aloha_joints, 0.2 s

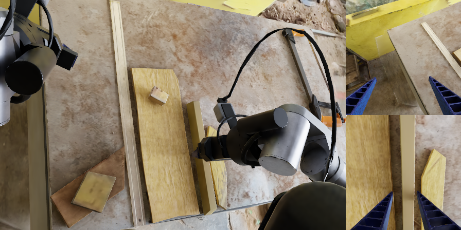R joints -67 -60 56 -121 -74 89 -35, 335 -150 32, 16 6 -98, 34 -94 -1, 48. L joints -27 115 -27 -140 53 42 18, 408 303 157, 71 -6 -71, -8 -100 -1, 103. Camera 70 238 706, 42 -36 -83, 16 -88 46
[-0.473, 1.999, -0.470, -2.443, 0.933, 0.735, 0.310, 1.00, -1.169, -1.047, 0.969, -2.117, -1.285, 1.553, -0.609, 0.46]

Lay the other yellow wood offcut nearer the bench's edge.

[-0.473, 1.999, -0.470, -2.443, 0.933, 0.735, 0.310, 1.00, -1.227, -1.064, 0.925, -2.138, -1.367, 1.603, -0.589, 0.46]
